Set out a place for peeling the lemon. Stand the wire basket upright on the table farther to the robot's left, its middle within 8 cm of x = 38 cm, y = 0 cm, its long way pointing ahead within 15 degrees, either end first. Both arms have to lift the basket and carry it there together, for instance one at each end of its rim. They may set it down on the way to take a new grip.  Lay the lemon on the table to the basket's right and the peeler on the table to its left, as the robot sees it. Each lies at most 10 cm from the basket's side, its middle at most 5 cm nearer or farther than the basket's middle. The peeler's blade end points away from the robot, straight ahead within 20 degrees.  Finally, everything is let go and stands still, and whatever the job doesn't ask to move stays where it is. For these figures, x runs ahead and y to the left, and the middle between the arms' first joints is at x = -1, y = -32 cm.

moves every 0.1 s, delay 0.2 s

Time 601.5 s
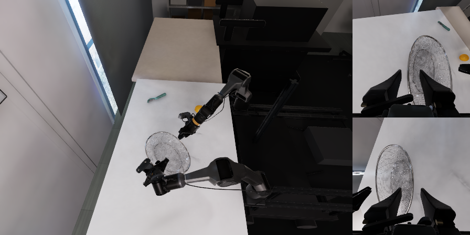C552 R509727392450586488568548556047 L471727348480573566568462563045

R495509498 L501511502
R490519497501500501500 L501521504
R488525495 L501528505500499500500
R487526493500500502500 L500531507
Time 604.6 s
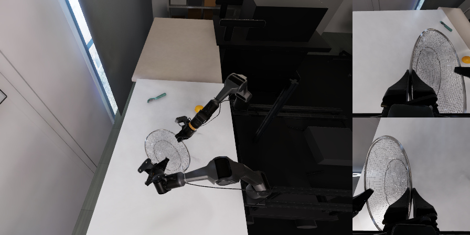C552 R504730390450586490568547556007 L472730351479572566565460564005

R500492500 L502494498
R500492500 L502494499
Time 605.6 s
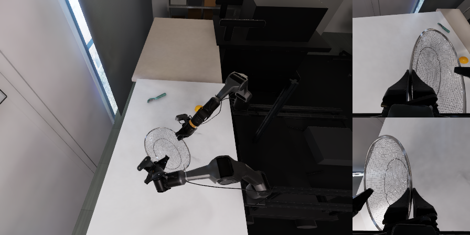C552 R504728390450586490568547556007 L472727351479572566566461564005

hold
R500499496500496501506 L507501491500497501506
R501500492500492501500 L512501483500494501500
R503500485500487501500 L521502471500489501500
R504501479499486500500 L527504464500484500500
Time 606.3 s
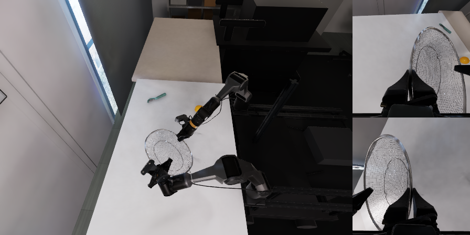C552 R505727386451585483559547566007 L478726343472572563560462570006

R503503468498481499500 L537506453500477500500
R503504467498481499500 L537506453499477500500
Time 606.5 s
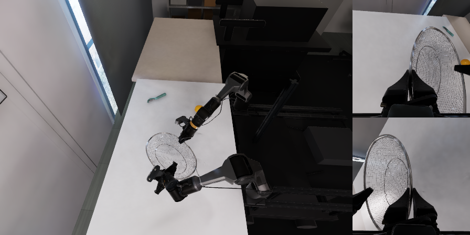C552 R506726381453586478551546573007 L485726336465572560551461577006

R502505465498481499500 L538506455499477500500
R502505465498481499500 L538505456499477500500
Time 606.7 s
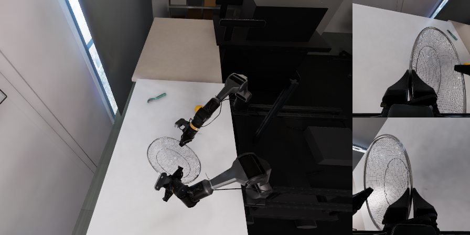C552 R507726377456586474544546577007 L490726330460572556544461581006

R502504465498482498500 L538506459499477500500
R502505465498482498500 L538506461499478500500
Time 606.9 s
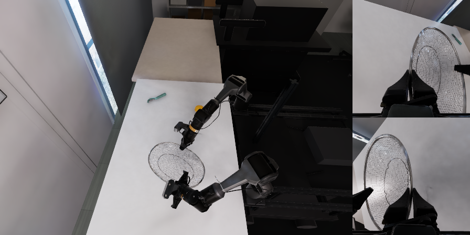C552 R507726370460585467530547583007 L498725320451572549530462587006

R502507467498484497500 L534508466499480499500
R503510469498486497500 L532510469499482499500
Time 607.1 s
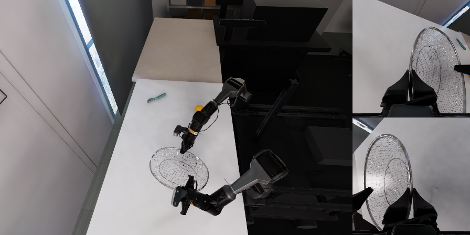C552 R508726365463585463522547585007 L503725315446572544522462590006

R503518475499490497500 L525519476499485499500
R502525480499493497500 L520526482499488499500
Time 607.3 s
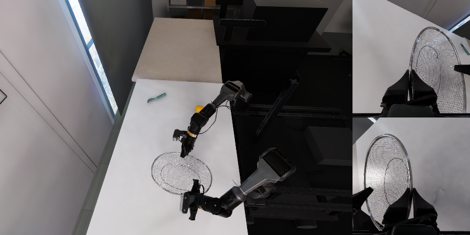C552 R508726359469585458511547588007 L510726308441572536510462592006

R501529488499497496500 L512529489499492499500
R501530493498500496500 L507530493499495498500
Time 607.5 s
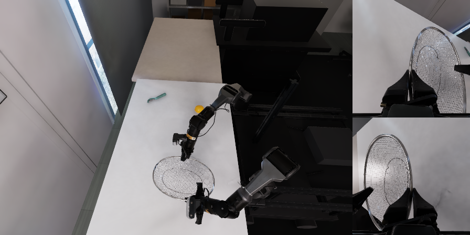C552 R508728356471585456506547588007 L513727306439572533506462592006

R500526497498503497500 L503527496500497498500
R500523498498504497500 L502524498500497497500
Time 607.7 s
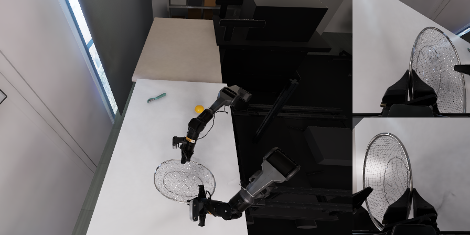C552 R509731354473585456503547588007 L514731304437571531503462593006

R500517498498504497500 L503518498500497497500
R500513498498504497500 L503514498500497497500
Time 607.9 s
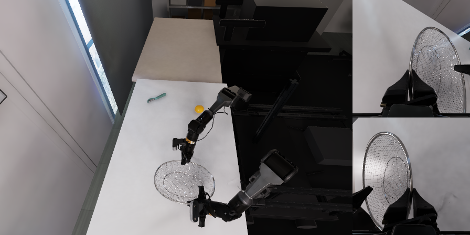C552 R509734354473585456502547588007 L514733304437571531504463593006

R500511498498504496500 L504512498500496496500
R501511498498504496500 L504512499501497496500
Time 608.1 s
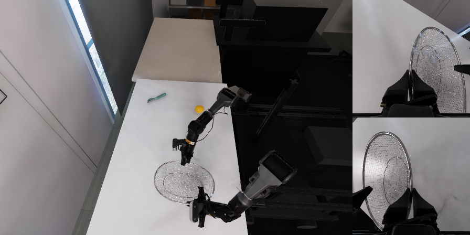C552 R508735354473585455502547588007 L514734304436570531504463593006

R501510499498504496500 L504512499501496496500
R500510499498504497500 L504511499501496496500
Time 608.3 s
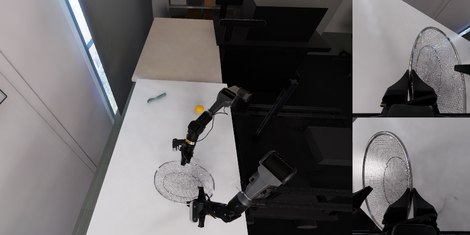C552 R508735354473585455502547588007 L514735304436570531504463593006

R500508499498504497500 L504509499501497496500
R499505499498504498500 L502506499501497497500
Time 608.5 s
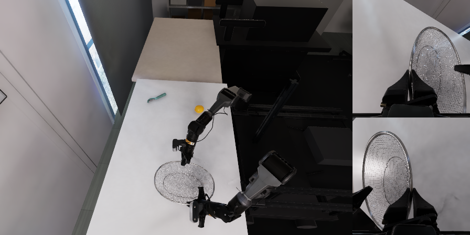C552 R509736354473585455502547588007 L514735304436571531504463593006

R499503500499503498500 L501504500501498498500
L501503500
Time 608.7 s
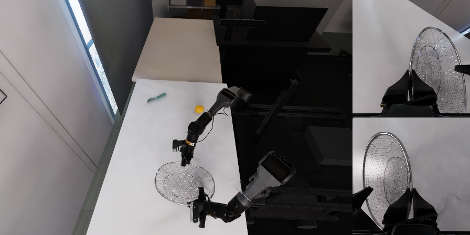C552 R509737354474585455504547588007 L515736304437572530502463593006

L501502500
L501502500
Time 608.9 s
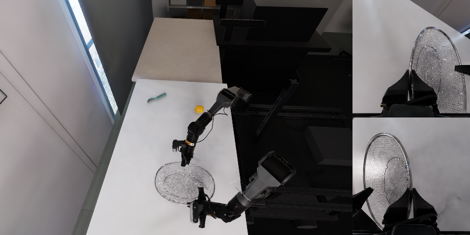C552 R509738353474585455505548588007 L515737304437572530502463593006

hold
hold
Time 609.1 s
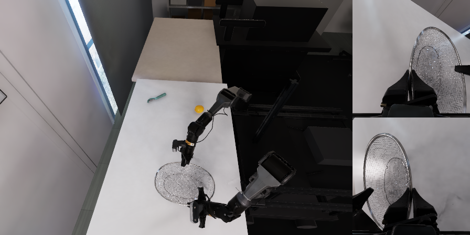C552 R509738353474585455505548588007 L515737304437572529501463593006

R500500501500500500540 L501501500500499499540
R500500500500500500540 L501501500500500499540
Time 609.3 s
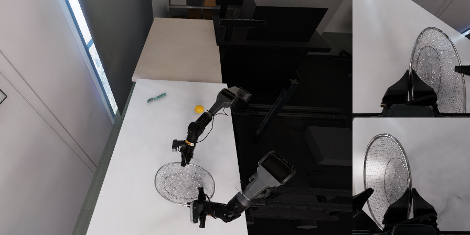C552 R509738353474585455506548587007 L515737304437572529501463593006

R502490503500499500527 L500494499500500500526
R506480505501499500508 L499487497501499501507
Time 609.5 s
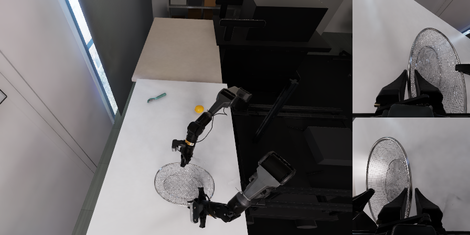C552 R508738354473585455507548587029 L516738304438573529500463593028

R507465515 L500479494
R507453525502498500500 L499471492
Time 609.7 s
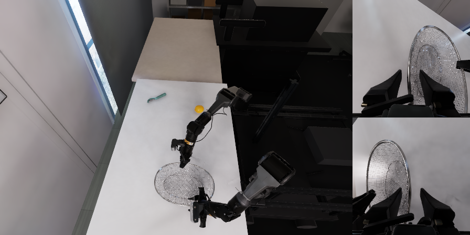C552 R507737355473585455507549587045 L516738304440574530501463593044

R501460543504496502500 L499462493
R496473556505494503500 L500458495502500502500
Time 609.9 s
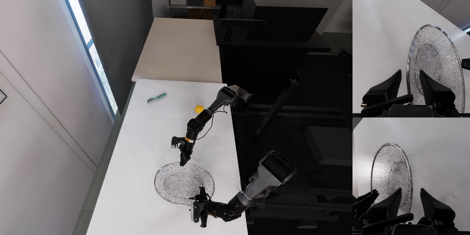C552 R507729358472585455507549587046 L517736304440574530501463593045

R492489565507493504500 L500461504505503498500
R489497566507493504500 L500466512508505495500
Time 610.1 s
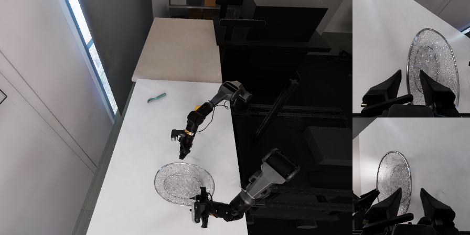C552 R506724364471585455505548588046 L518732303440574530501463593045

R488498564507492505500 L499475518508506492500
R487497562506491506500 L499481522508506491500
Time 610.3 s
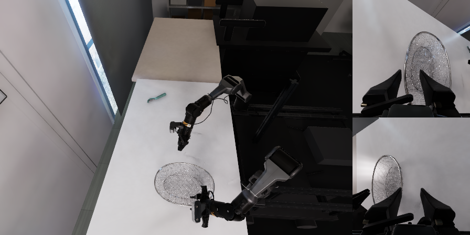C552 R503723379471586459501543590046 L518726304443575535503459591045

R487496562507490507500 L498486523506506490500
R487496561507490507500 L497490522505505488500
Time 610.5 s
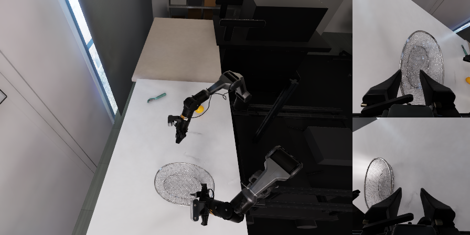C552 R501723387470587461498541591046 L518725306448576539503456590045

R487497561507489507500 L497493520503504487500
R487497561507489507500 L498495520502503486500
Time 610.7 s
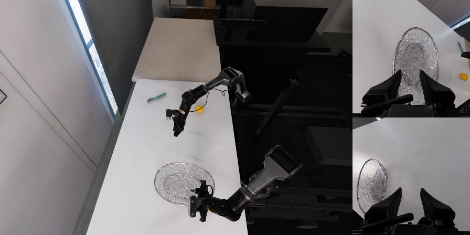C552 R498722398469587463492537593046 L518723310454578543505454588045

R488498561507488506500 L498495519500502486500
R489499561508488506500 L498495519498501486500
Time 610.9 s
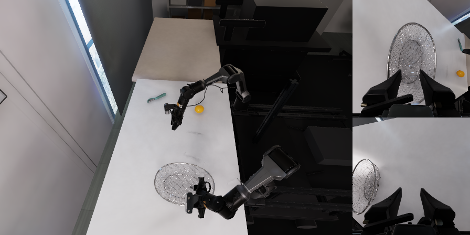C552 R493722412466587465485532594046 L518723315464581546503452588045

R490503560508487505500 L497495518496500486500
R491506559508487505500 L497495518494498486500
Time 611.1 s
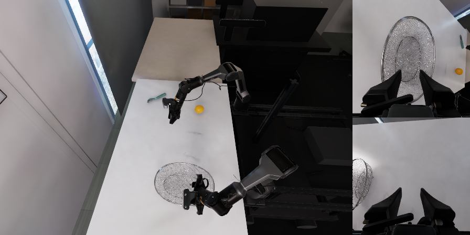C552 R490722421464587466480528594046 L518723317469584546502452588045

R491509558507487504500 L497494518492496488500
R490513558507487504500 L497494517491495489500
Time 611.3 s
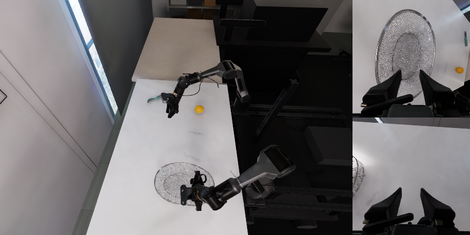C552 R487722432462587468474523594046 L518723320477587543499455589045

R489516557507487504500 L497493517490493491500
R487514557506488504500 L496492517489492493500
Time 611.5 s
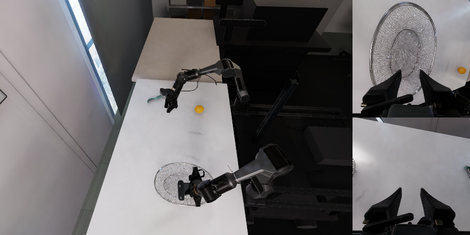C552 R485723443461587470468518593046 L518723324483591539495460591045

R487513556506488504500 L496492517488491495500
R487512556505488504500 L495490517487490497500
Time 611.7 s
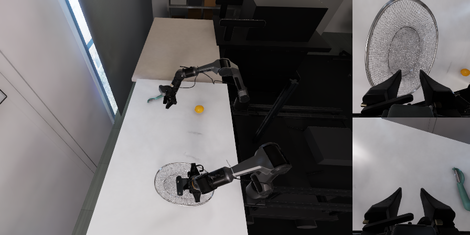C552 R482726454460587472462513592046 L518723327488594533491466594045

R487512556505488504500 L495489517488489500500
R486513555505489504500 L494487517489489502500
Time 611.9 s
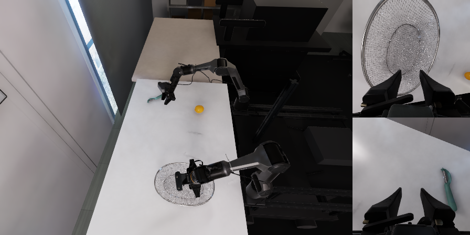C552 R479728465459587473457508590046 L518723330491596525487474596045

R487513552504490503500 L493486516491490504500
R488512549503491502500 L492484515492490505500
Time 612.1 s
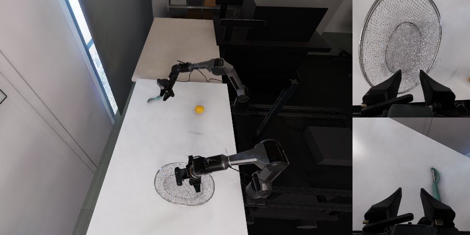C552 R476730477457586474453503588046 L519723333493598518482481597045

R491509538502492501500 L492484513494491506500
R494507528500494501500 L492484511495492507500
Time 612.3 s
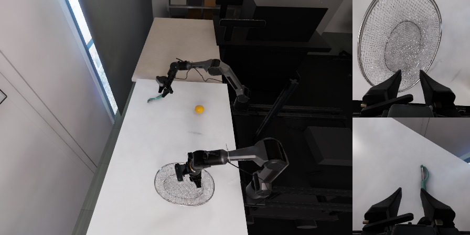C552 R473732487456586475450499586046 L519723336493599512478487597045

R498504511499495500500 L492485507497494506500
R501502499499496499500 L492486504499496506500
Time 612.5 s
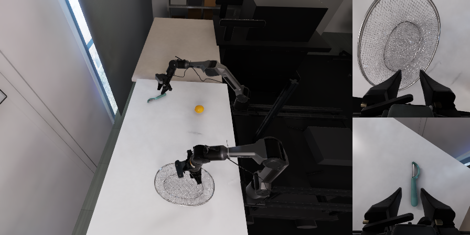C552 R471734496455586476448497585046 L519722339492599507475491596045

R502500491498496498500 L492487501501497505500
R502499489498496499500 L492488501501498505500
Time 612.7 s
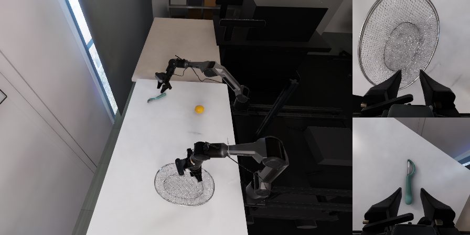C552 R470735500455586476447496585046 L519722340491599504473493596045

R502500489498497499500 L492488501501498505500
R502500490498497499500 L493488501501498505500
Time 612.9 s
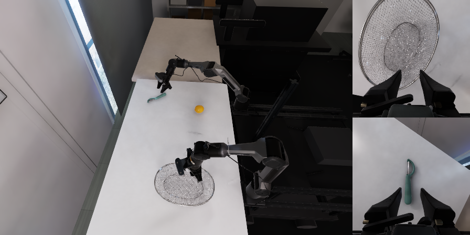C552 R470735499455586475446496584046 L519722340491599504473493596045

R502500490498498498500 L494490501501498504500
R502501492 L496494500
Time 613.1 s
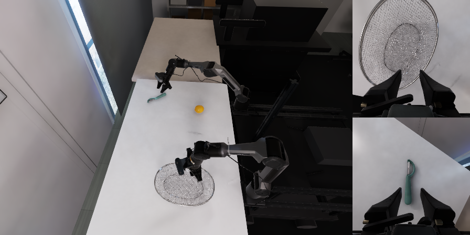C552 R470735499455586475446496584046 L518721340489599504473493596045

R501500495 L497497500
R499499498
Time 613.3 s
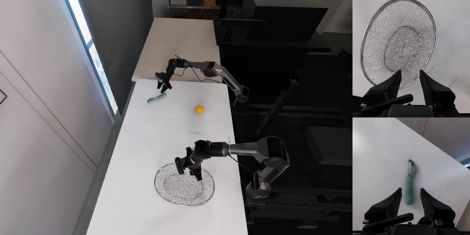C552 R471735498456586473445498583046 L517719340487599505472492596045

hold
hold
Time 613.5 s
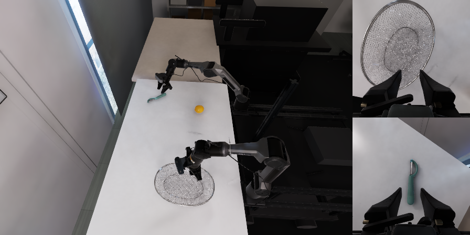C552 R471735497457586473444498583046 L517719340486599505472491595045

hold
hold
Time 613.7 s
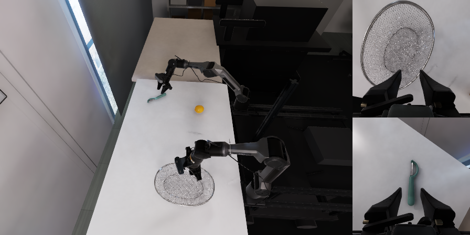C552 R471735497457586473444498583046 L517719340486599505472491595045

hold
R499512499500499500500
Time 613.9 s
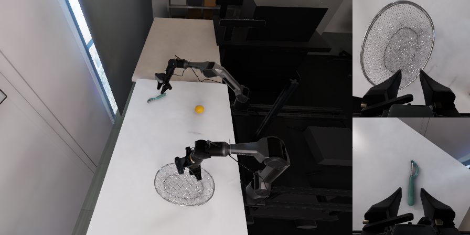C552 R471735497457586473444498583046 L517719340486599505472491595045

R497523498
R495530497
R494534497501498501500
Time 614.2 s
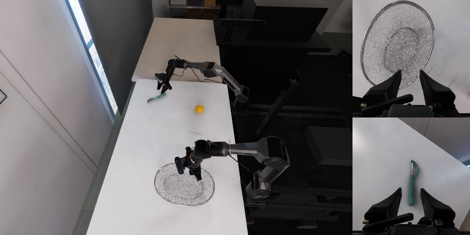C552 R471736497457586472444499583046 L517719340486599505472491595045

R495530497
R495525497
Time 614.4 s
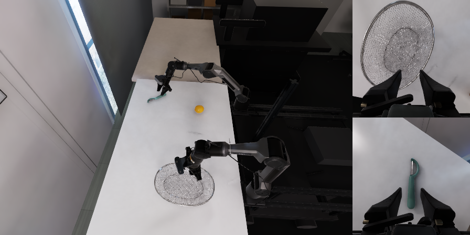C552 R470741497457586472444499583046 L517719340486599505472491595045

R495517498
R496513499
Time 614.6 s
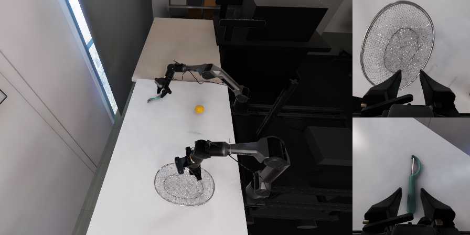C552 R470746496458586471443499582046 L517719340486599505472491595045

R497508500
R497504501
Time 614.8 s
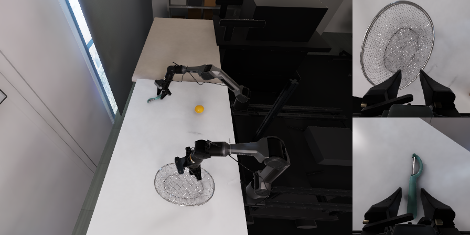C552 R469749495458586471442499582046 L517719340486599505472491595045

R498502501
R498501501
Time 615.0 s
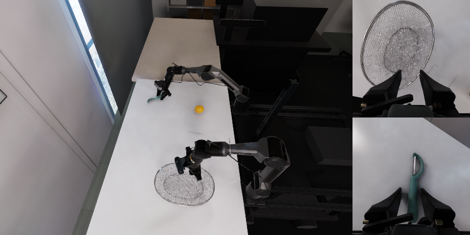C552 R469750495458586471442499582046 L517719340486599505472491595045

R498500501
R498500501
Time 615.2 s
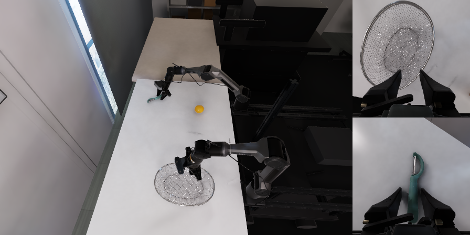C552 R469750495458586471442499582046 L517719340486599505472491595045

hold
hold
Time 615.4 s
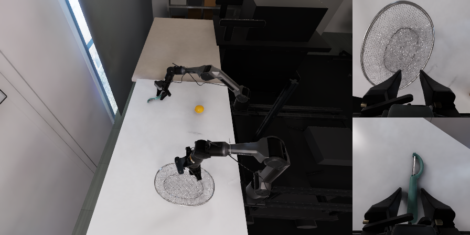C552 R469750495457586472442498582046 L517719340486599505472491595045

hold
hold
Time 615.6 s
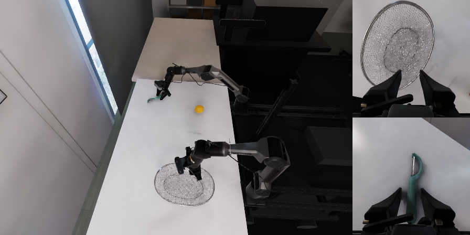C552 R468750495457586472442498582046 L517719340486599505472491595045

hold
hold
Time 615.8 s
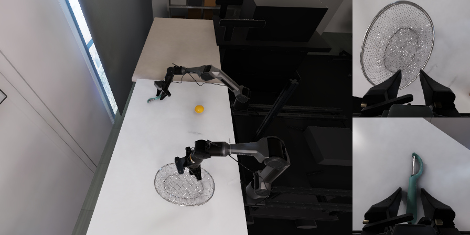C552 R468750495457586472442498582046 L517719340486599505472491595045

hold
R500500500500500500460
R500499500500500500460
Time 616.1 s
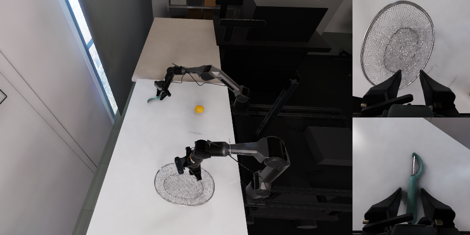C552 R468750495457586472442498582046 L517719340486599505472491595045

R500499500500500500469
R500499500500500500481
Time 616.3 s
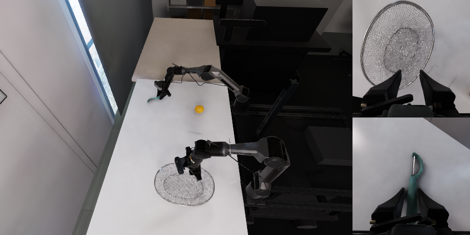C552 R468750495457586472442498582021 L517719340486599505472491595045

R500499500500500500481
R500499500500500500481
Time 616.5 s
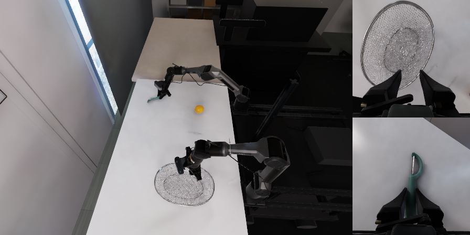C552 R468750495457586472442498582021 L517719340486599505472491595045

R500491500
R501482499
R502474497
R503468496
R502474498
